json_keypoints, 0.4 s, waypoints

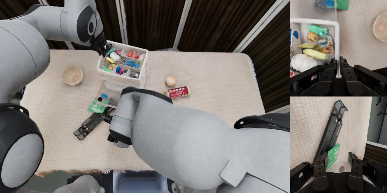R 319 139 114, 37 69 -62, 13 63 77, 42. L 607 142 224, 0 -1 -100, 33 94 0, 5. Camera 133 -35 842, 36 -2 -93, -5 -100 1
{"right": {"points": [274.4, 56.4, 188.5, 315.0, 119.8, 90.0, 322.8, 158.7, 137.9]}, "left": {"points": [606.9, 142.8, 343.5, 611.4, 153.9, 223.5, 603.3, 130.4, 223.6]}}

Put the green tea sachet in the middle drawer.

{"right": {"points": [295.7, 65.5, 160.0, 332.0, 124.6, 57.2, 350.6, 161.8, 104.2]}, "left": {"points": [605.6, 140.7, 335.5, 607.7, 149.8, 215.5, 601.1, 130.8, 215.6]}}
